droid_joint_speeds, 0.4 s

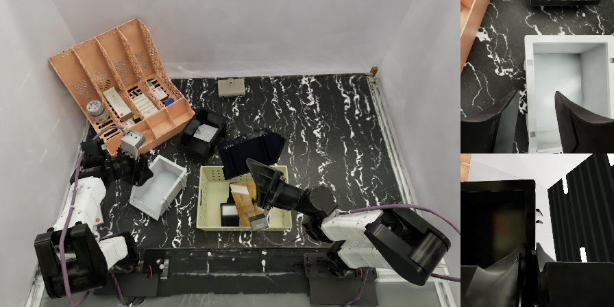R joints 45 71 7 83 -27 -113, 186 -43 281, 25 92 30, -58 -11 81, 8. L joints 15 64 33 -24 37 31, 265 284 98, 62 -46 -63, -51 -85 12, 41. Camera -196 -34 984, 51 5 -86, 3 -100 -4

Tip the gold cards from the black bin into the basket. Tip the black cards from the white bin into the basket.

[0.00, 0.01, -0.01, 0.02, 0.01, 0.01, 1.00, -0.39, 0.12, 0.92, -1.00, -0.63, -0.04, 0.55]
